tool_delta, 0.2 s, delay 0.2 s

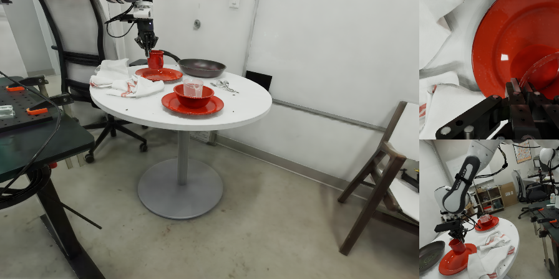R -290 214 1116, 5 100 4, 63 -6 77, 4. Camera 341, 6 52 85, 99 -11 0

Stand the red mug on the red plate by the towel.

R502514524502501502496
